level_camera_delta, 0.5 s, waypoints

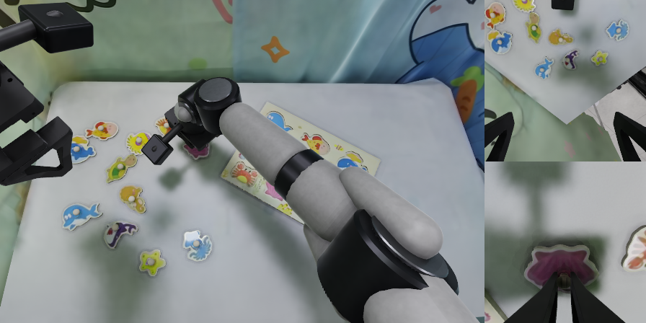R -65 585 282, -1 100 0, -71 -1 71, 11. L -203 291 137, 3 100 -1, 75 -3 -66, 89. Camera 607, 6 93 38, 100 -6 0

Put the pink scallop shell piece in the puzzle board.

R550462470497489502489
